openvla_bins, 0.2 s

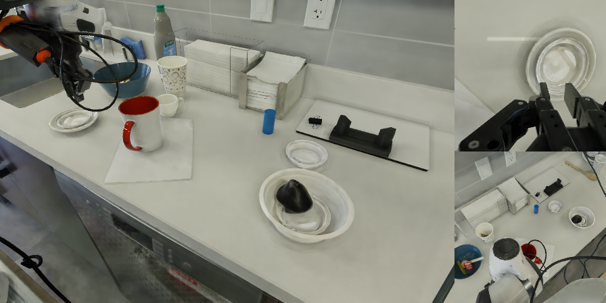R -372 -139 639, -20 67 71, -84 -50 23, 25. Camera 396, 0 -78 -63

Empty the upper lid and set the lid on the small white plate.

128 114 117 128 127 127 190
